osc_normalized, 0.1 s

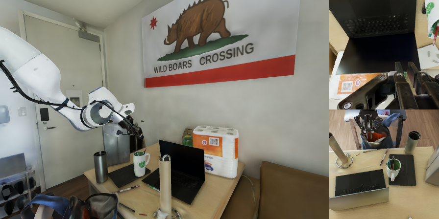R 689 -30 332, 63 -7 -77, 7 100 -4, 15. Camera 230 -623 568, 74 66 -11, 66 -75 -2

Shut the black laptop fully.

[0.087, -0.023, -0.010, 0.010, -0.030, 0.010, 0.99]
